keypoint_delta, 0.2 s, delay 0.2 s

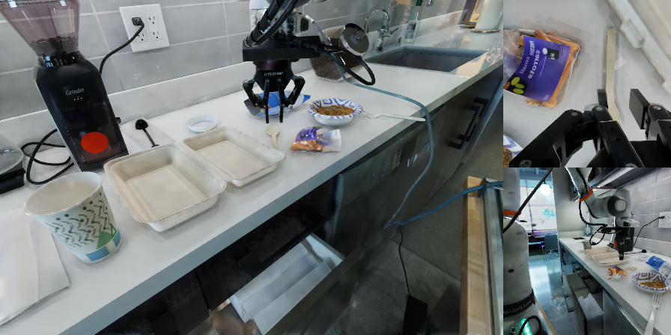R 36 231 546, 0 100 1, -100 0 1, 25. Camera 303, -4 56 83, 100 8 0

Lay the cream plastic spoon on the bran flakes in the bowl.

R499536498504500498495500496
